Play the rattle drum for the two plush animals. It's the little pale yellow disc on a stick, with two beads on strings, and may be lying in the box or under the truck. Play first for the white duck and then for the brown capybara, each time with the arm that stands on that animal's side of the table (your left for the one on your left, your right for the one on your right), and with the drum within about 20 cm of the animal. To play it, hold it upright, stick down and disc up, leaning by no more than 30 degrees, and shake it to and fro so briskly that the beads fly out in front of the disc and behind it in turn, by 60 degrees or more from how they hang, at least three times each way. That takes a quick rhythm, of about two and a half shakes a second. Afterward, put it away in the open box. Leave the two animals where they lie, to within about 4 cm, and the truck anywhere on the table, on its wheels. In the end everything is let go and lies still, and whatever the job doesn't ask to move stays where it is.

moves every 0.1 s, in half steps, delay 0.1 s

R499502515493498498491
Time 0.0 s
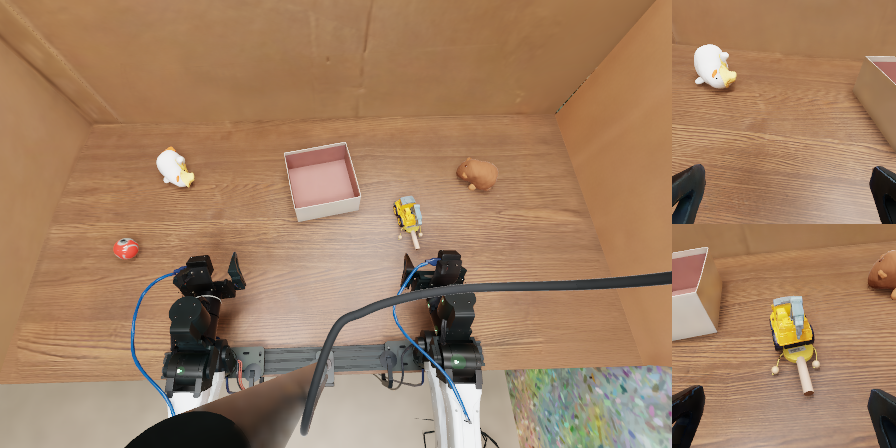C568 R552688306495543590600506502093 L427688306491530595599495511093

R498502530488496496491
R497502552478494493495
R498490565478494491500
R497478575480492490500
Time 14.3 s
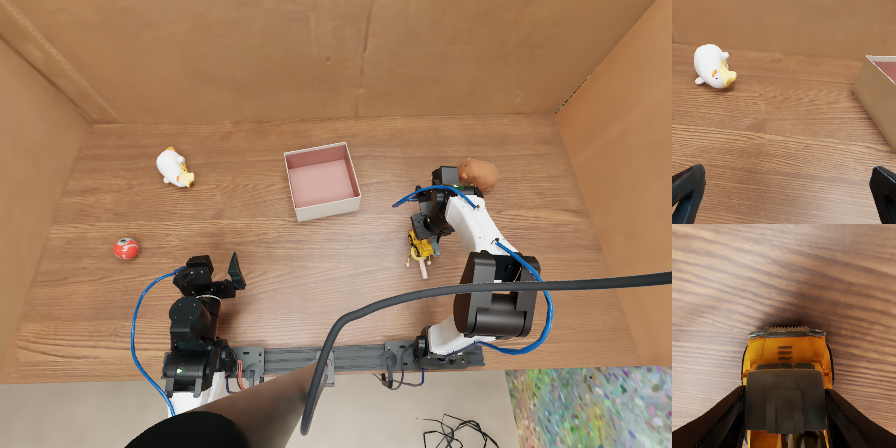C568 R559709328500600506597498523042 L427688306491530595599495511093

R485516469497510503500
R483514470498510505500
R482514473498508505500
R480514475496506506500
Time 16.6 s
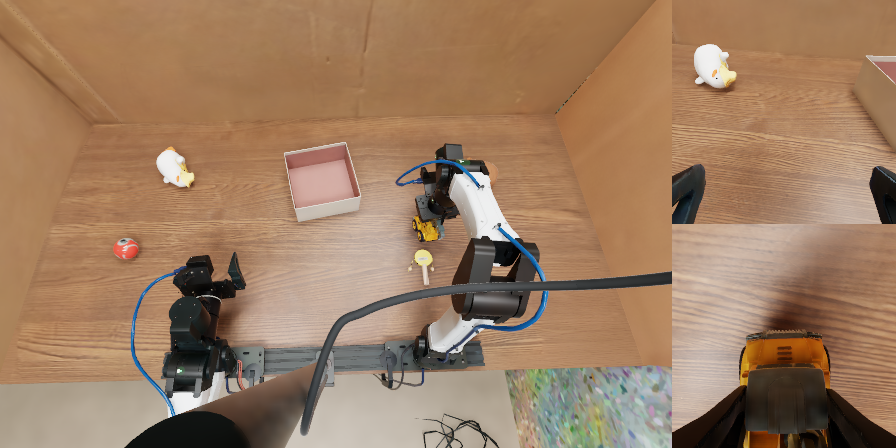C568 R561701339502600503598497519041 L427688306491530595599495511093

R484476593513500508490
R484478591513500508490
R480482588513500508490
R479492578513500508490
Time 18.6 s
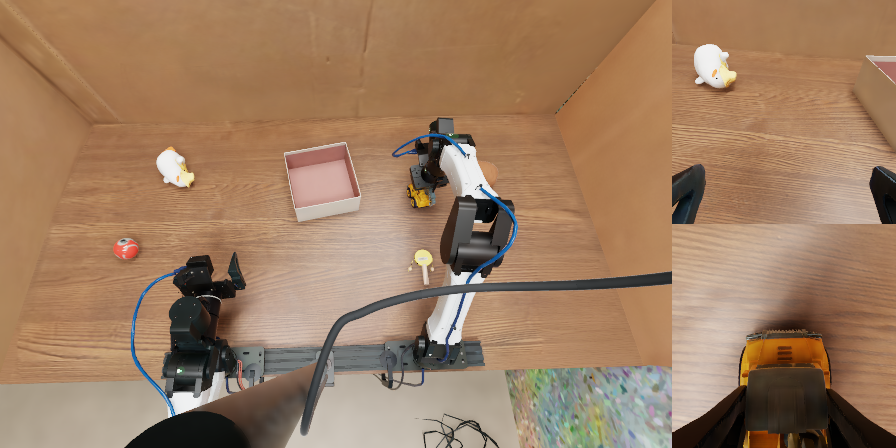C568 R562709366501599514598497520041 L427688306491530595599495511093

R483518495496500508490
R483518495498500505490
R483518495498500505490
R485518493496500506490
R486518490496502506490
R486518490496502506490
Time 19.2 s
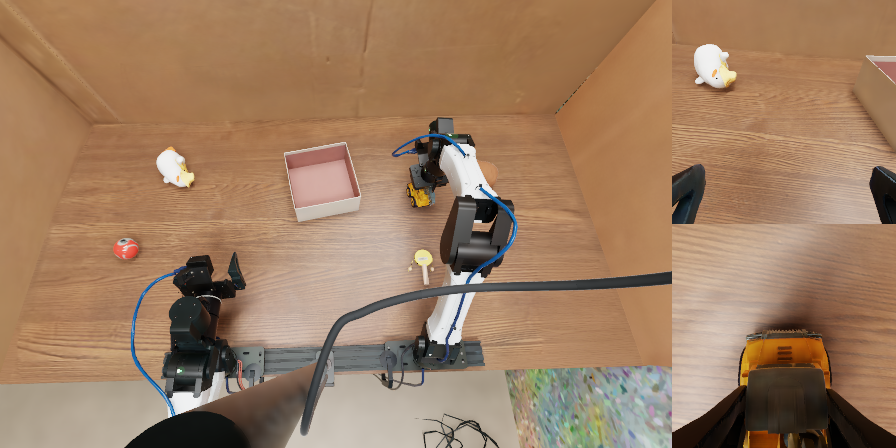C568 R561709366501599515598496520041 L427688306491530595599495511093

R486516490496502506530
R485516488494502506530
R486496490496502506519
R492456501
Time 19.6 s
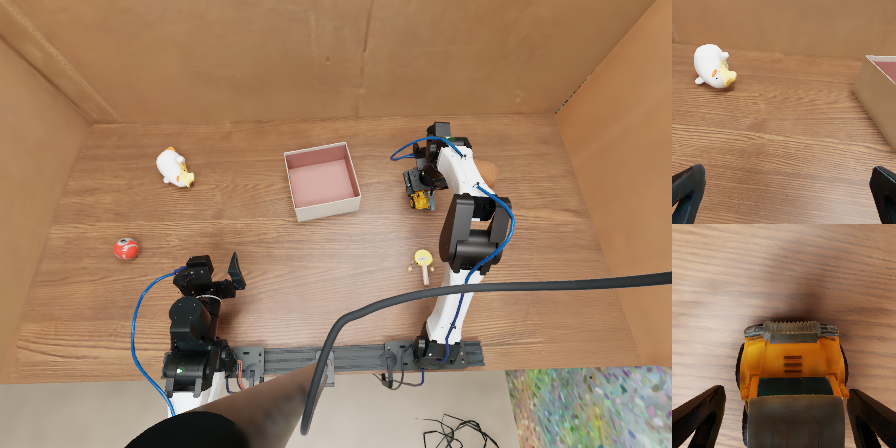C568 R560714364499600509598499520070 L427688306491530595599495511093

R496418508510502503500
R497388516513500502500
R500374513518502502500
R501370504522502501500
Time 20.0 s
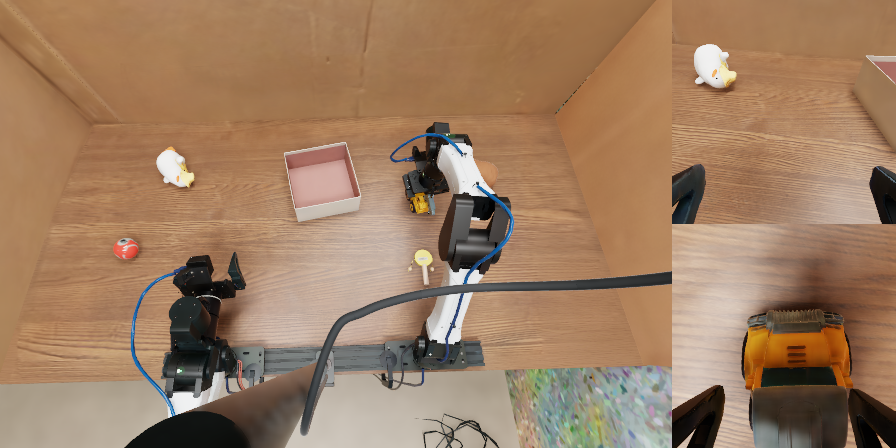C568 R560710360499600503598501520070 L427688306491530595599495511093

R503386478522504501500
R505400462522506501500
R506426440516506503500
R506446439513506502500
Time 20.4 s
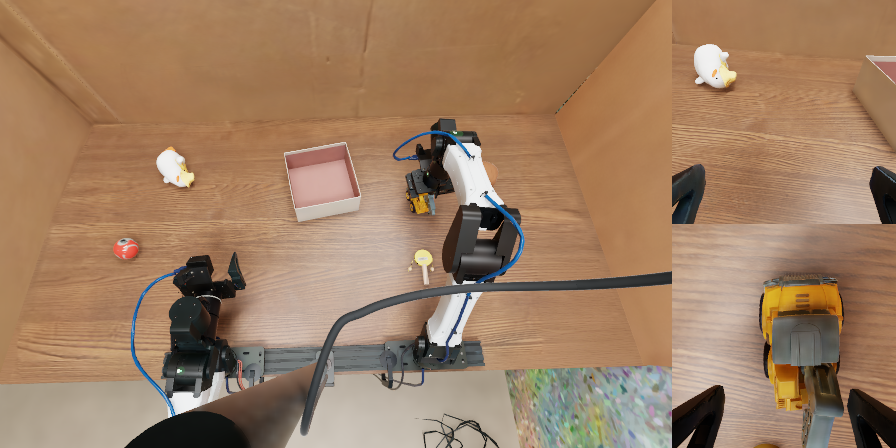C568 R560702353499600503598501520070 L427688306491530595599495511093

R506460439511508502500
R507464438513508502500
R510466439513508502500
R508468440513508502500
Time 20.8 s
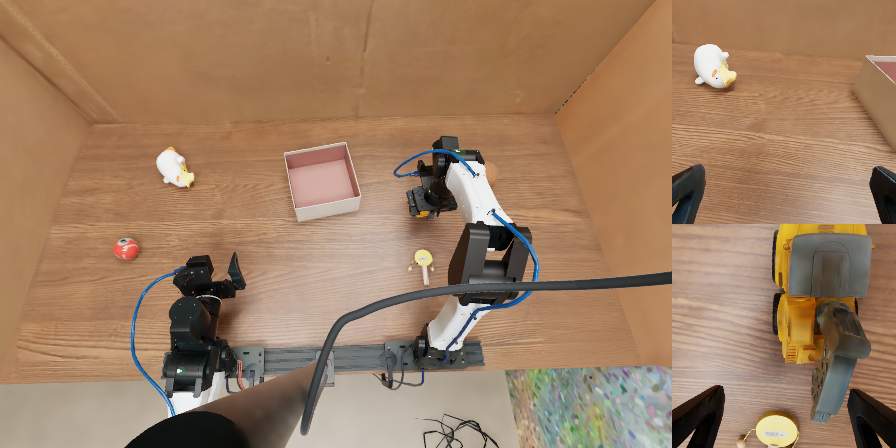C568 R559702340498600501598502518070 L427688306491530595599495511093

R507472442513508502500
R506476440513508502500
R507478442515506501469
R505478443515506501469
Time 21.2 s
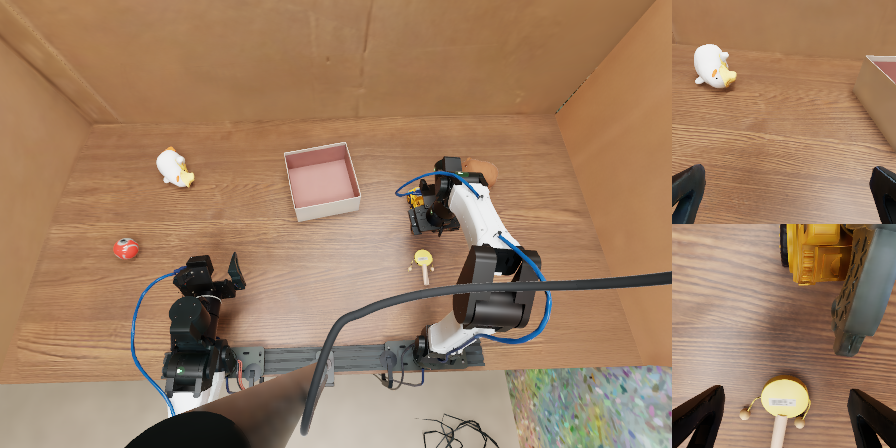C568 R559705325498600499599502516054 L427688306491530595599495511093

R504480446513506502485
R504484446513506502500
R505488447513506502500
R502490446513506502500
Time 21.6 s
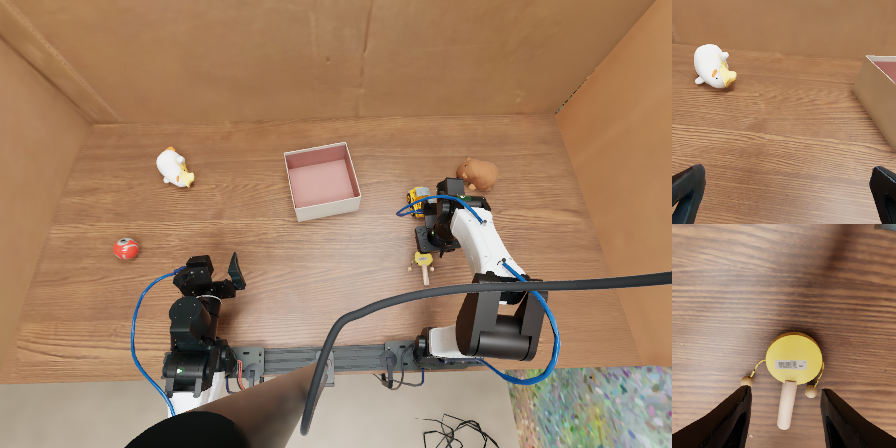C568 R559707313497600498599503514039 L427688306491530595599495511093

R503484473515504501500
R503484478515504501500
R503486480515504501500
R503488473513504502500
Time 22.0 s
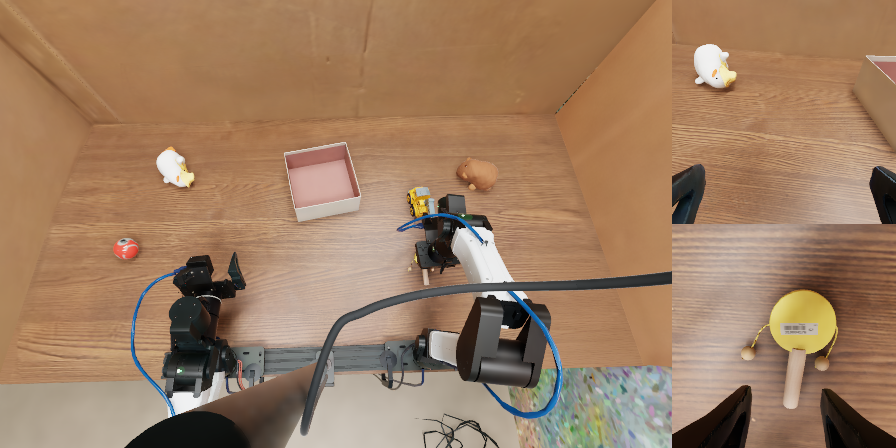C568 R559708306497600498599503513039 L427688306491530595599495511093

R505484490513504502500
R503488497513504500500
R504490499515502499500
R503490497515502499500
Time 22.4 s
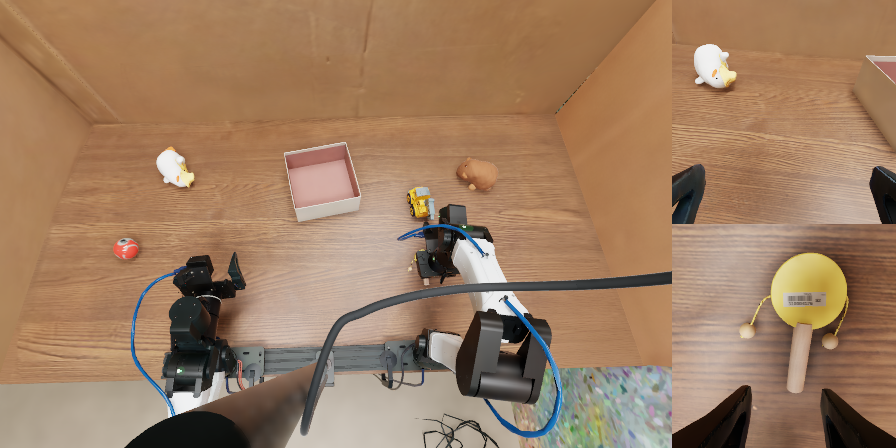C568 R559710300497600497599504512039 L427688306491530595599495511093

R504488501515502499500
R505488502515504499500
R505488502513504500500
R505488502513504500500
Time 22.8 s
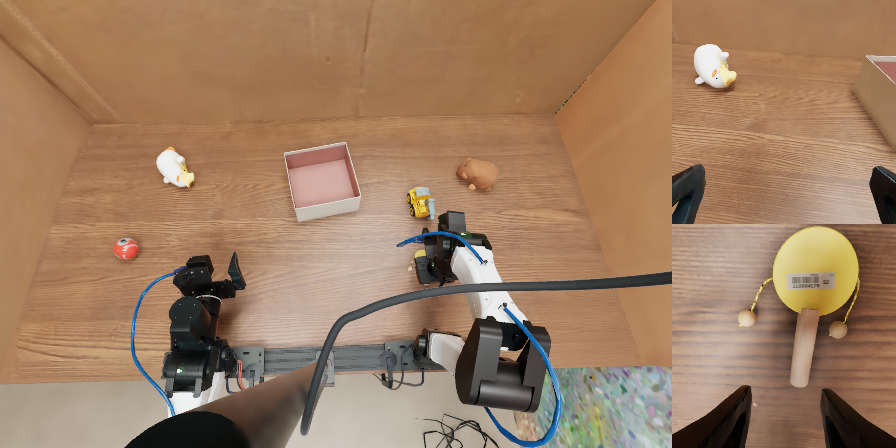C568 R558712297497600497599504512039 L427688306491530595599495511093

R505486507515502499500
R507484513515502499500
R506482517515502499500
R506480517515502499500
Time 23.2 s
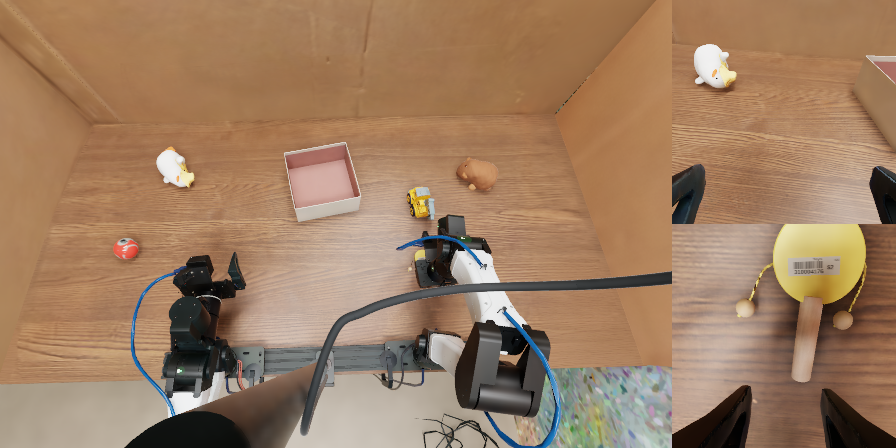C568 R559713296497600497599504511039 L427688306491530595599495511093

R506480517515502499500
R506480517515502499500
R503484514511502500500
R501490508506500500500
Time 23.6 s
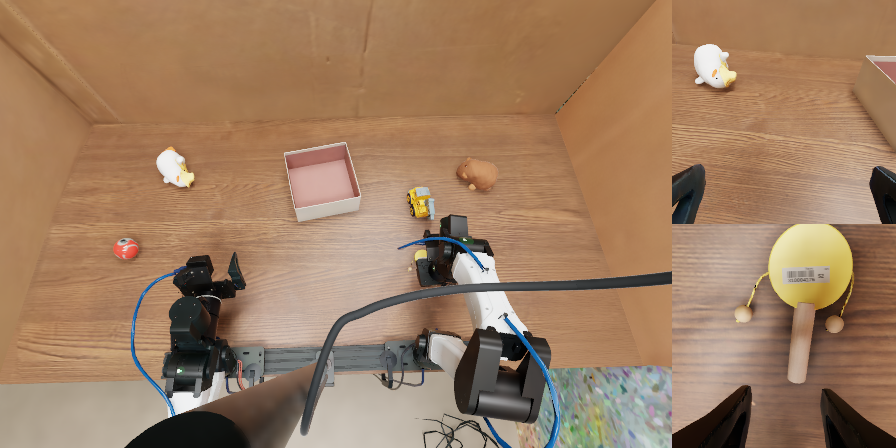C568 R559711297497600501599503511039 L427688306491530595599495511093

R500494506
R500496506
R500496506
R501498504
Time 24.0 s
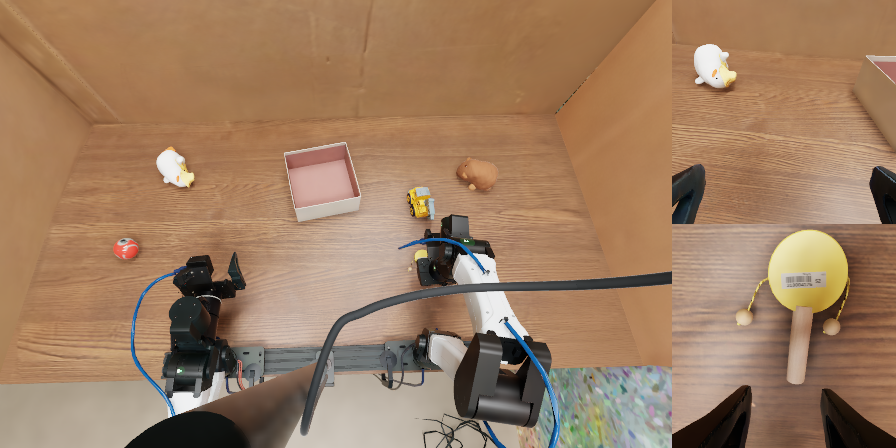C568 R559711298497600502599503511039 L427688306491530595599495511093

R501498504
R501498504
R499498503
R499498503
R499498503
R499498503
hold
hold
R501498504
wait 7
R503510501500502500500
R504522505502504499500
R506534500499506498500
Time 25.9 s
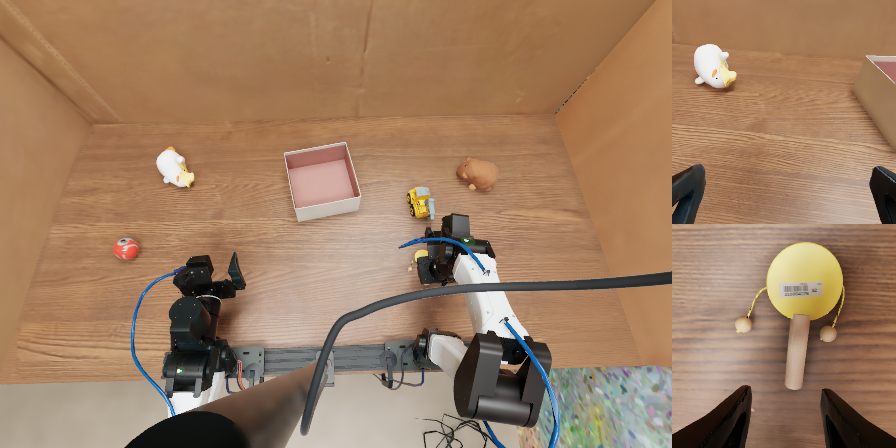C568 R559710300497600506599502510039 L427688306491530595599495511093

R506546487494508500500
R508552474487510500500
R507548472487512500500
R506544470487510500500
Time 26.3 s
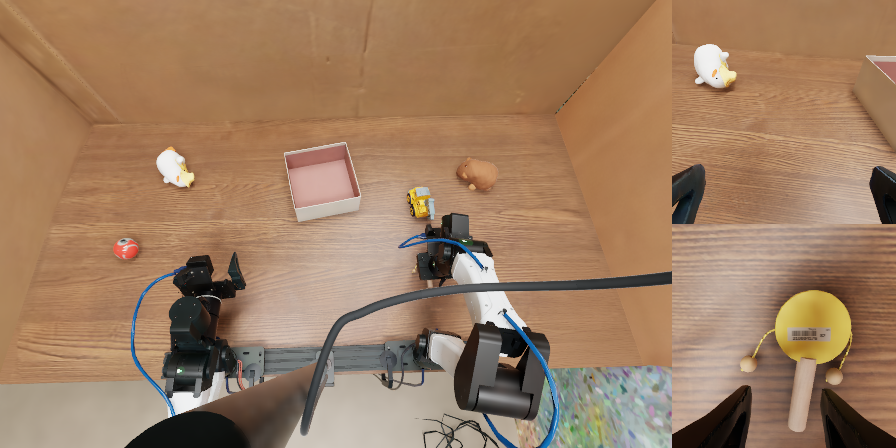C568 R560714303498599510600501509039 L427688306491530595599495511093

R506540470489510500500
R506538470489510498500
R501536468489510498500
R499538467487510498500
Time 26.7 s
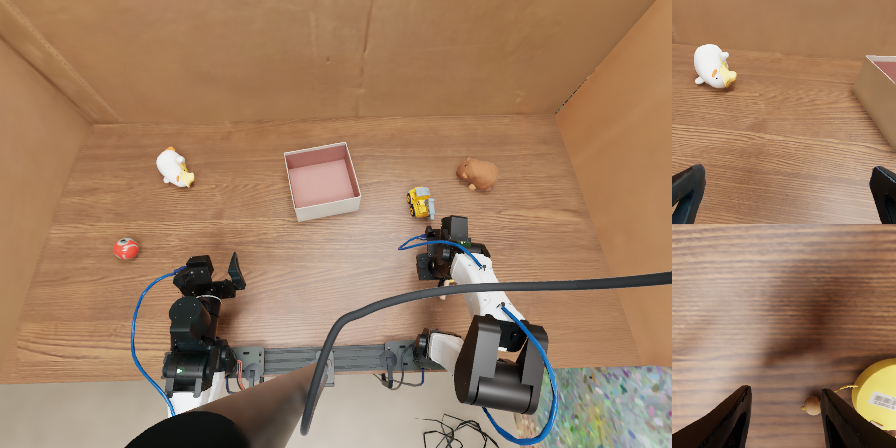C568 R561717304498599511600501507039 L427688306491530595599495511093

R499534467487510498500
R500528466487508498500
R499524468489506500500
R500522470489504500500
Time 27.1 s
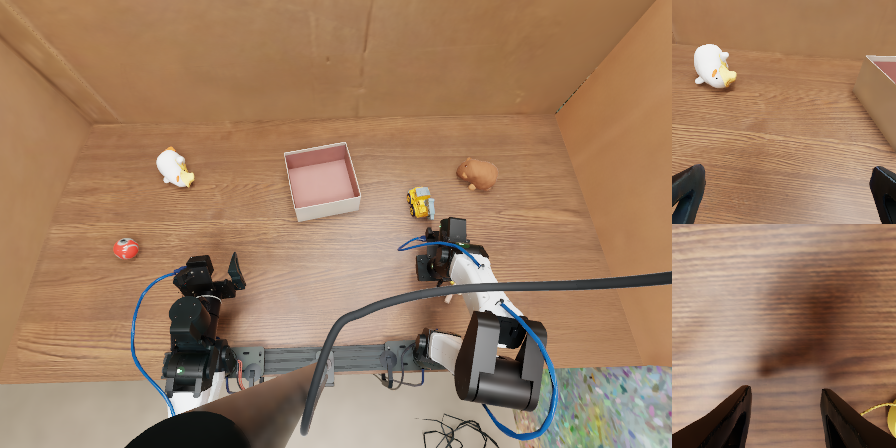C568 R561718303498599510600501505039 L427688306491530595599495511093

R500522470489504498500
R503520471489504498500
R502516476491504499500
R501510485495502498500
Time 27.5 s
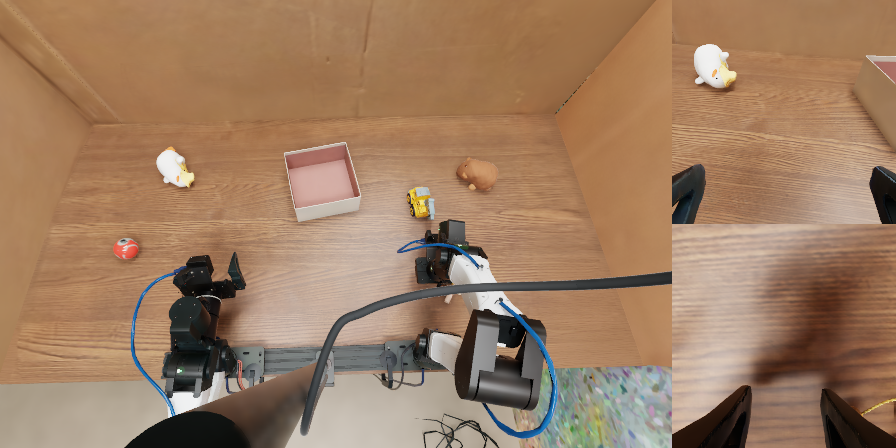C568 R561720300498600507600502504039 L427688306491530595599495511093

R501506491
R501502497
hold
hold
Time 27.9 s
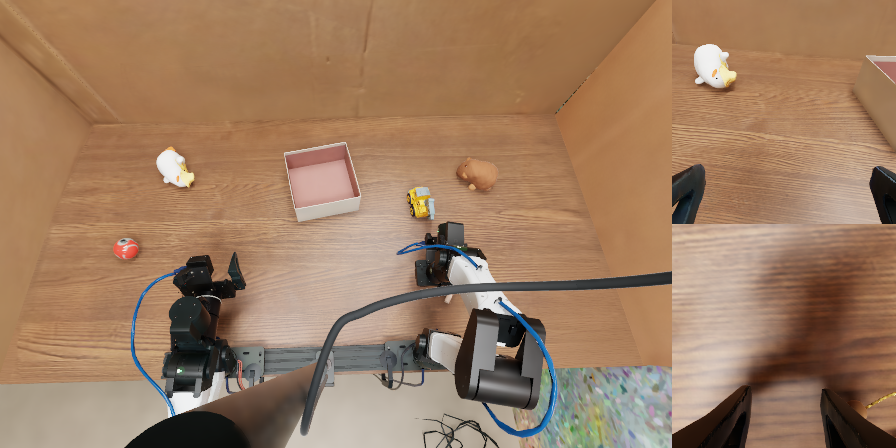C568 R561721299499600506600501503039 L427688306491530595599495511093

hold
R501482497500504500500
R503462497500508500500
R514440493503524501500
R527422505510536499500
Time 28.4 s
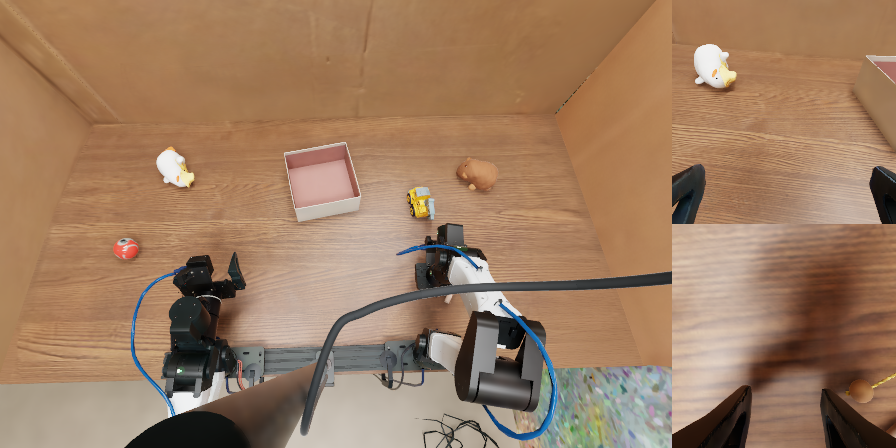C568 R561720295499600500600501501039 L427688306491530595599495511093

R541426502514546497500
R549442493512548498500
R539460497510536499500
R535470496509530497500
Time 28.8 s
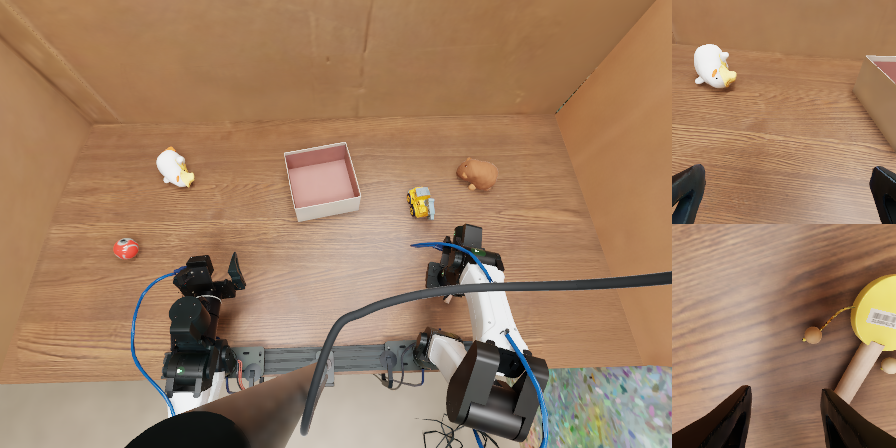C568 R566711292499600502597501477039 L427688306491530595599495511093

R534476494509528497500
R535478492508528497500
R528484490506522498500
R524490489504518499500
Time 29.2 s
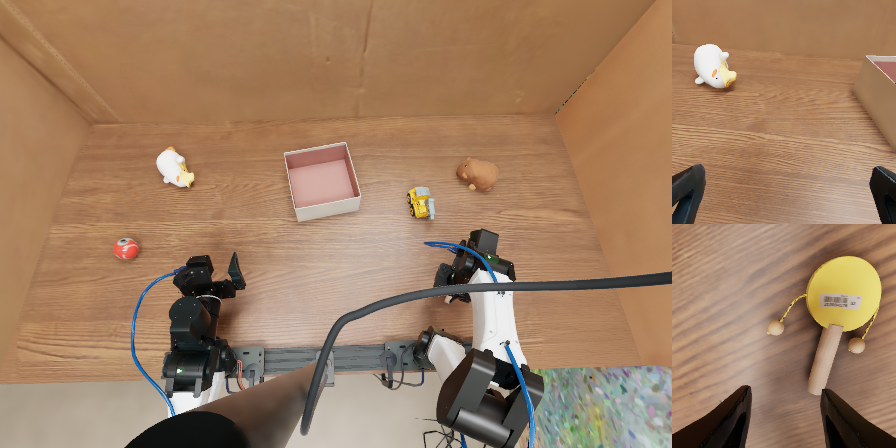C568 R571710290500600504593501463039 L427688306491530595599495511093

R520492491504516499500
R517496489504516499500
R515500488502516499500
R514502486502518499500
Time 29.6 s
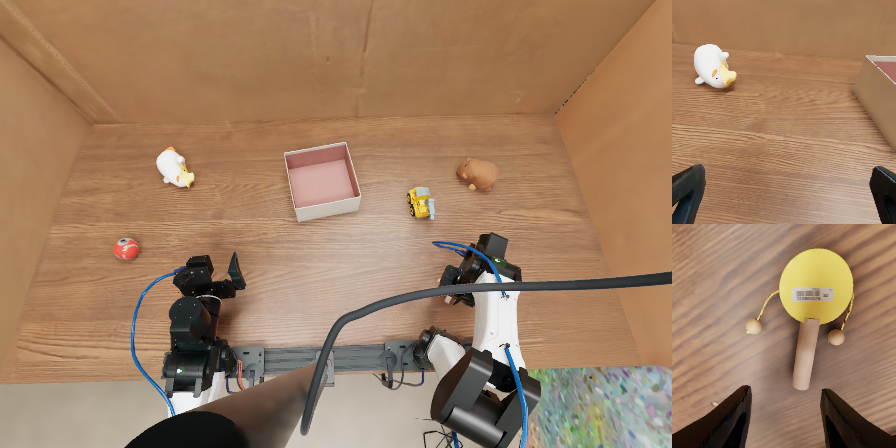C568 R573710288501600504590501456039 L427688306491530595599495511093

R515502488502518499500
R513500493503514497500
R510496499503508497500
R506496500503504497500
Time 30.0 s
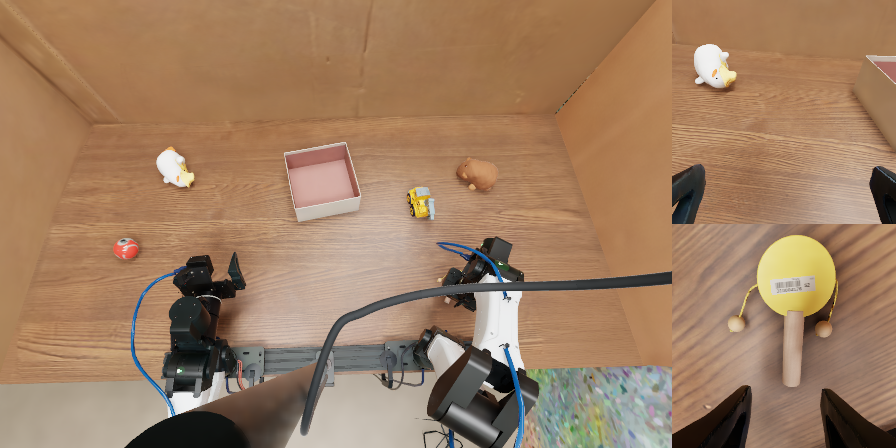C568 R574711286501600503587501451039 L427688306491530595599495511093

R506494500504504499500
R506494500
R505494502
R503496501
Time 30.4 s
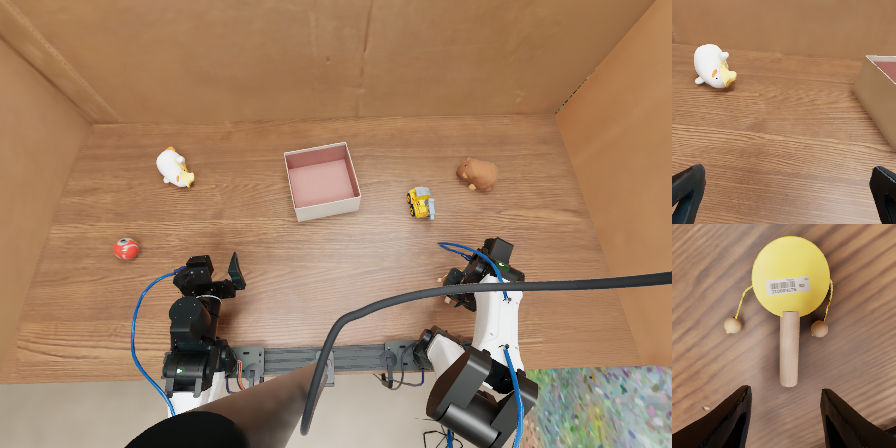C568 R575710286501600504586501449039 L427688306491530595599495511093

hold
hold
hold
hold
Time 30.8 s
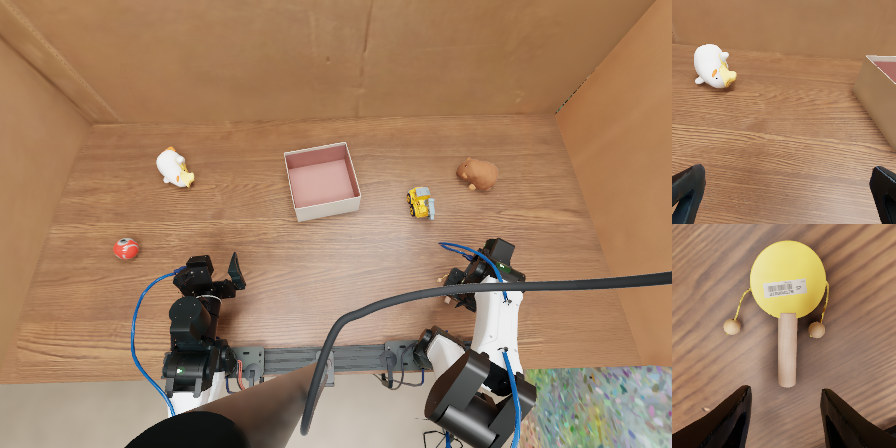C568 R575710286502600504586501449039 L427688306491530595599495511093

R501512502
R501522504
R501534502
R499540498
R499538496496500501500
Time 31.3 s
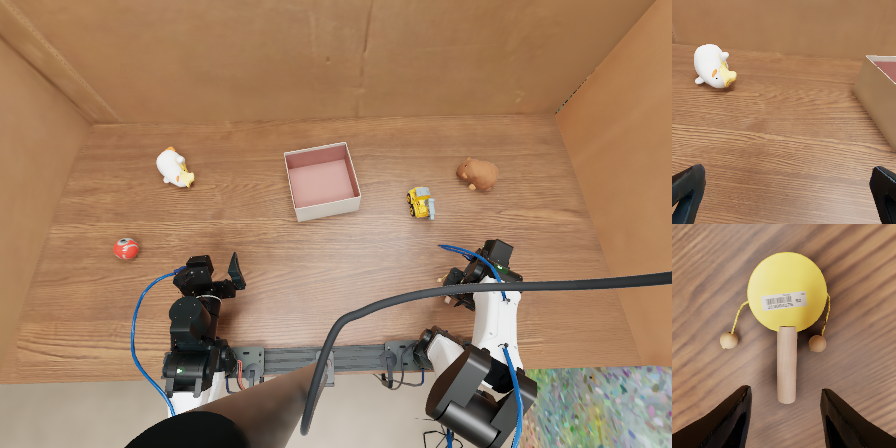C568 R576714288503600507586501449039 L427688306491530595599495511093

R498524494
R496520495
R499520496
R498524494
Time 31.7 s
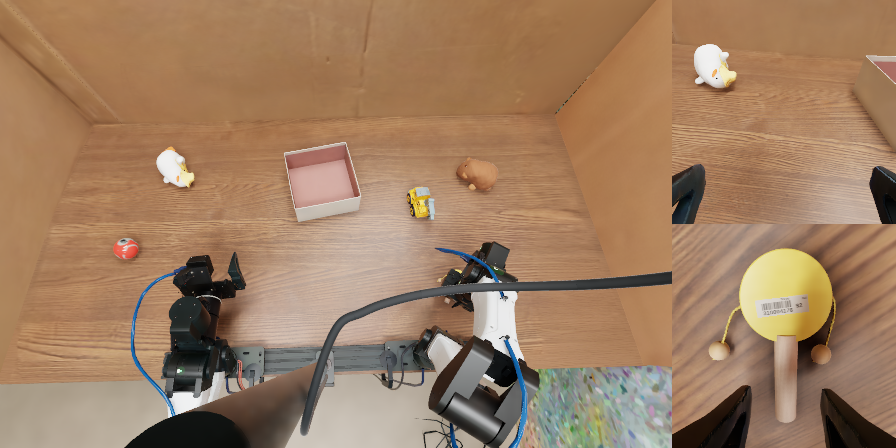C568 R576717288503600507586501448039 L427688306491530595599495511093

R498522494
R497520492
R495520491
R495516491
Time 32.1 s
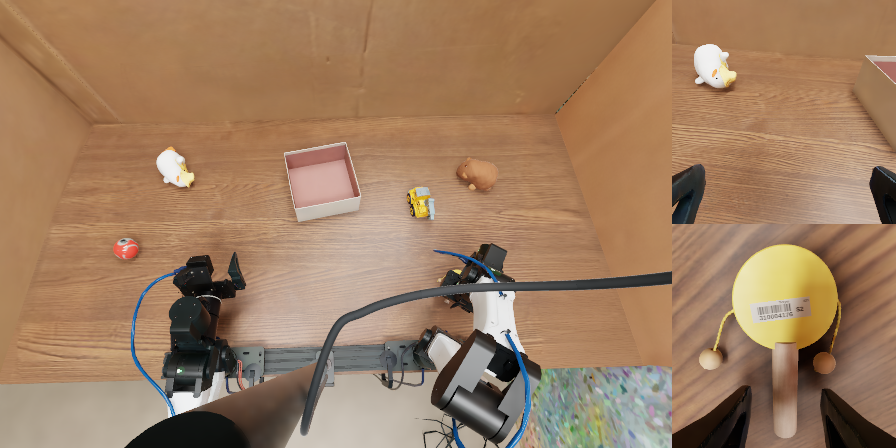C568 R576720288503600507586501448039 L427688306491530595599495511093

R497510492
R498506494
R499506496
R499506496
R499506496
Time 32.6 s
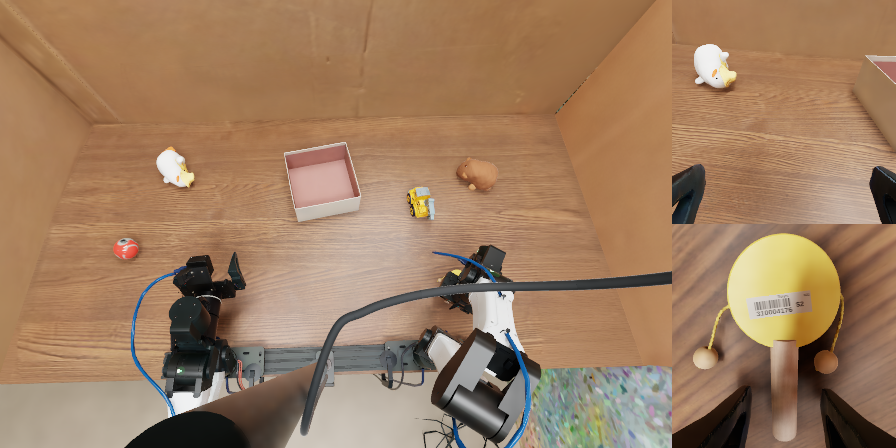C568 R576721287503600506586501448039 L427688306491530595599495511093

R499506496
R499504498
hold
hold
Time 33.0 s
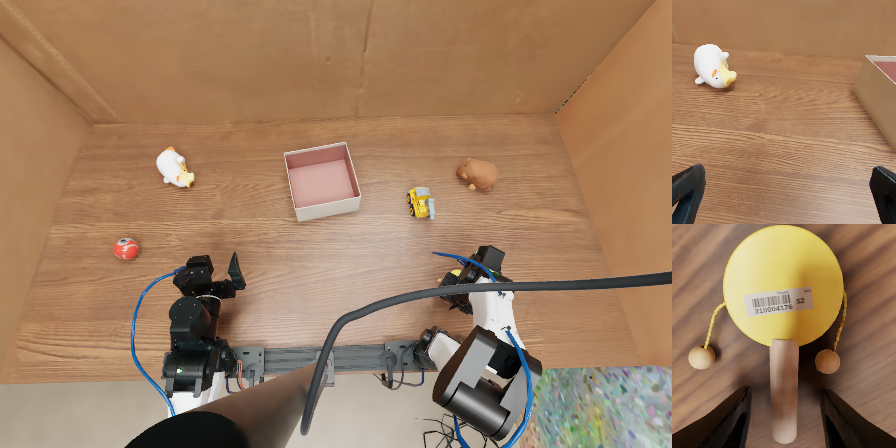C568 R576721287502600505586501448039 L427688306491530595599495511093

hold
R500504500500500500494
R500508500500500500494
R499508498500500500464
R497508499498500501467
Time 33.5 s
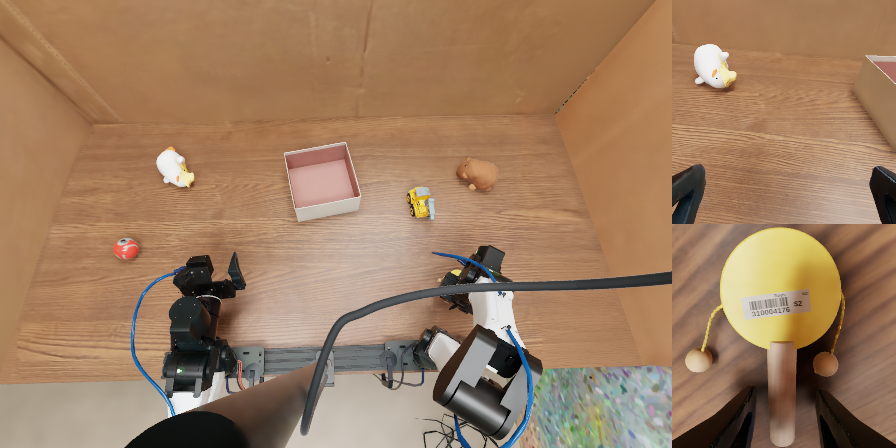C568 R576722287503600506586500448023 L427688306491530595599495511093

R494508494497500503488
R493508492497500503488
R491508493498500505488
R483494495499496504490
R476480498502492506490
R455472510511482507490
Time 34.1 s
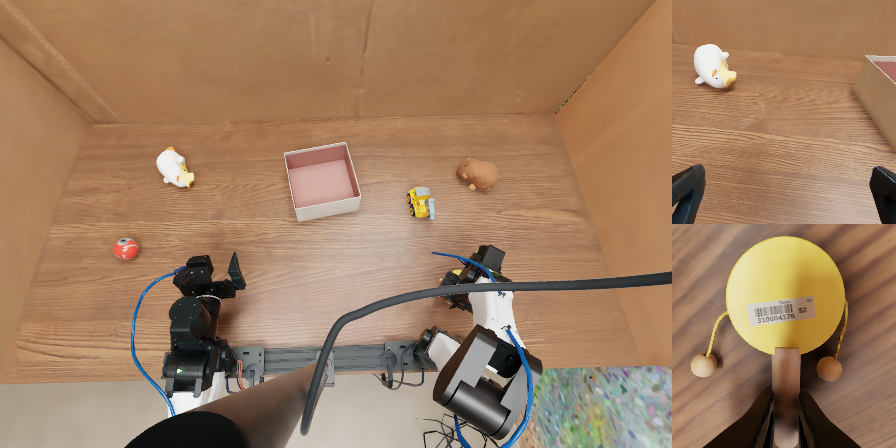C568 R576721286503600505586500448013 L427688306491530595599495511093

R441466530522472509490
R424472538528466513490
R414482533527462516490
R410486532528462518490
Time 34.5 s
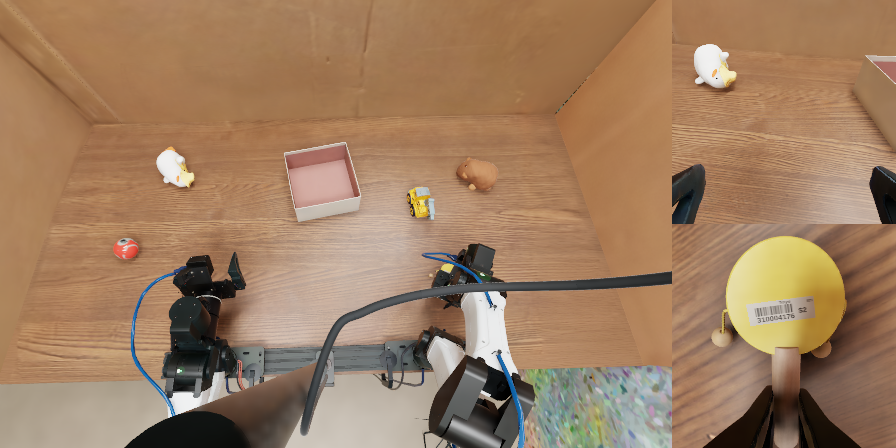C568 R567717291499599517593507464013 L427688306491530595599495511093

R413486535529462517490
R414482537530464519490
R412482534528464520490
R410480532528466520490
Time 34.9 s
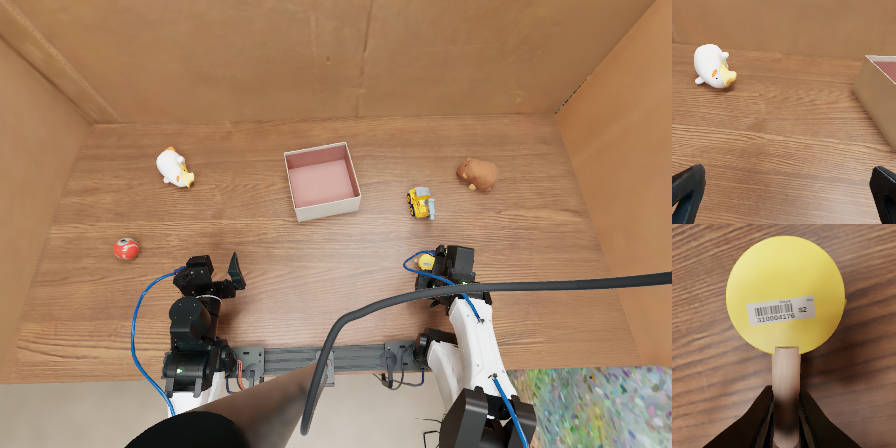C568 R555716297489594531598515488013 L427688306491530595599495511093

R409480531526466520490
R410480528526466520490 L517500505497506497460
R414480527525466521490 L535500509493514492460
R413478523525466521490 L556498514487522488468
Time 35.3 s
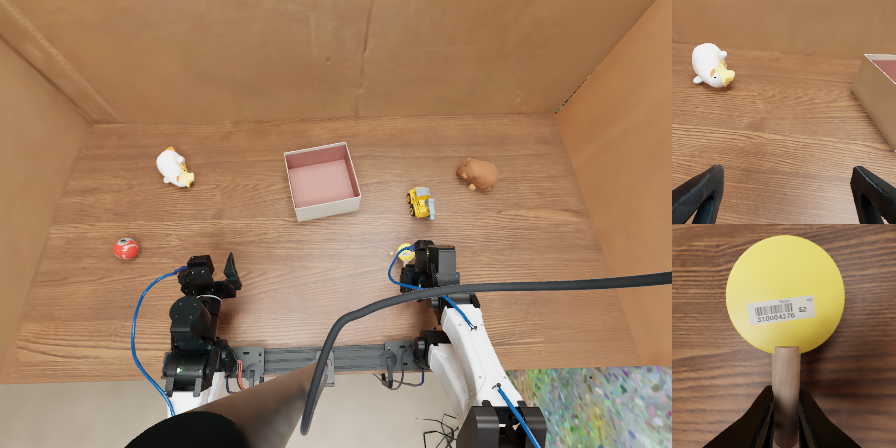C568 R544713302478588542597521508013 L429688306493532595600495509063

R412476521525464521490 L571486515486526484485
R411478519522462520490 L581474518486530479493
R412480517519462519490 L581474520487528477500
R412482515521460516490 L584478521486528478500
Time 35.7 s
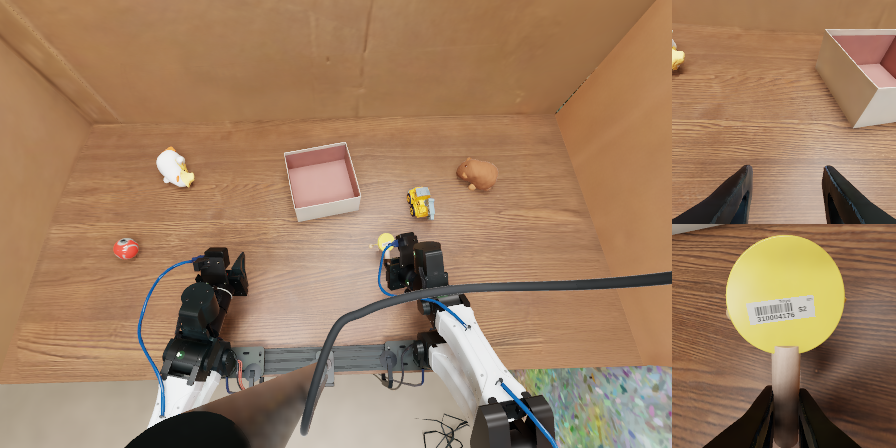C568 R530709310460576552591525533013 L441689308511543590599488493040

R412484510520460514490 L588480520485532476500
R412486508522458513490 L590480521483532476500
R411488506522458513490 L594478519482534474500
R412494504523456511490 L598476518482536474500
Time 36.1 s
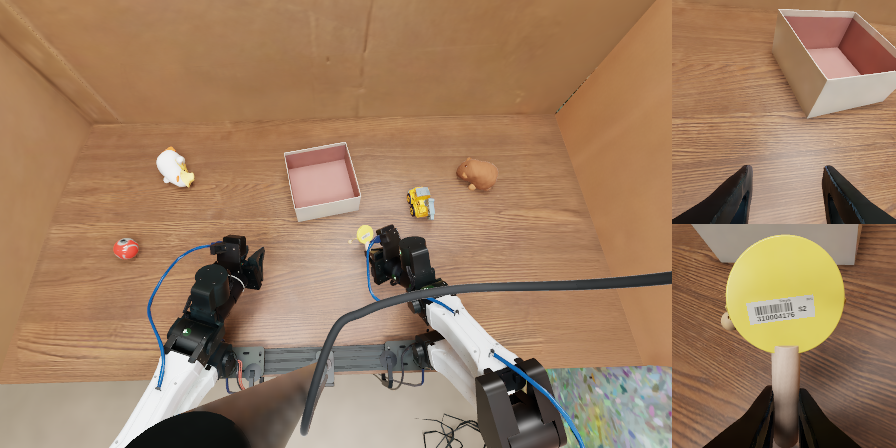C568 R516706315446564554581524553013 L454690311529551581595478480040

R411496502523456511490 L597474516484536474500
R440502494513468506490 L571474509490528478500
R443504491512470504490 L566474506491526480500
R442494498518472508490 L564474507491524482500
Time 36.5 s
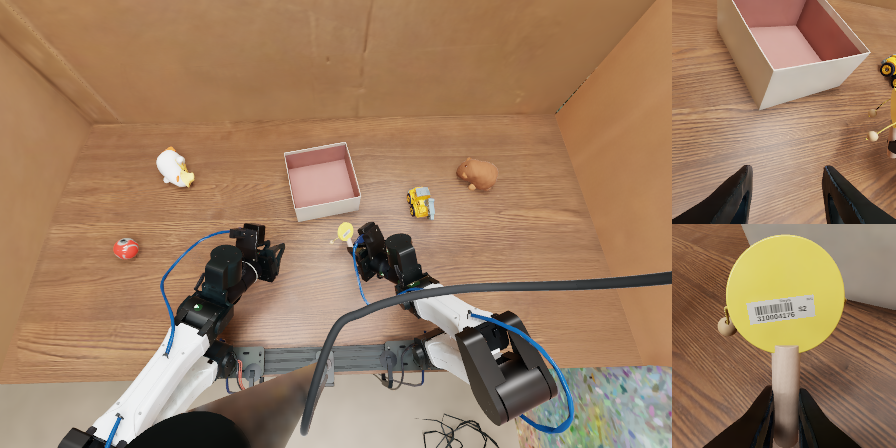C568 R507706317435556552571520568013 L465690313544556570589467470040

R439498496516472509490 L565464511493524481500
R459500491508478506490 L549472506496518484500
R462498490508480504490 L543480506498514488500
R461490497511482507490 L541476509500512489500
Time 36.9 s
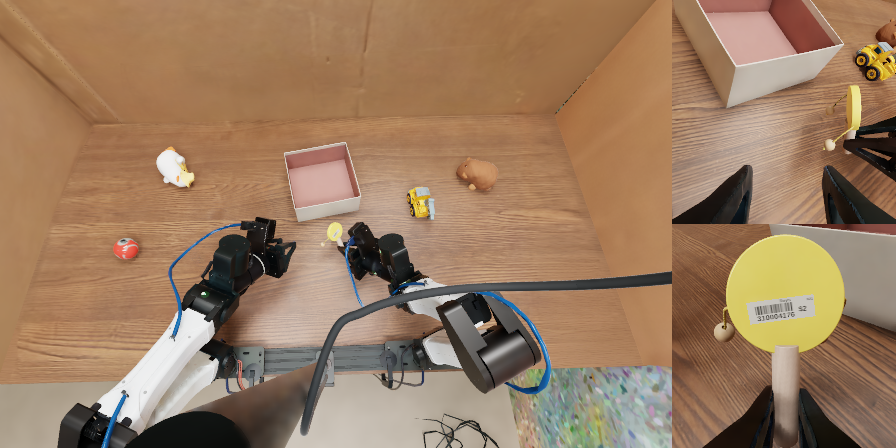C568 R501707318430551550565517574013 L471689314553556564585461464040

R459490498511482507490 L538480510499510490500
R463492496508482506490 L533480509499510490500
R464488500508484506490 L531480510499508492500
R463484503511484507490 L531478510501508491500
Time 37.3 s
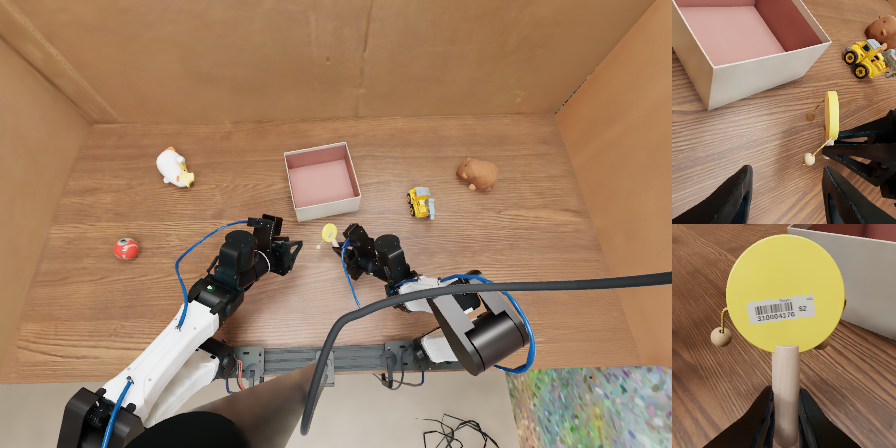C568 R497708318426548548560514579013 L475690315557557560582458462040

R462480505512484509490 L531478510501508491500
R463480505511484507490 L529480509501508491500
R470480504508486506490 L524480506502506493500
R474480503508488506490 L517478505502506495500
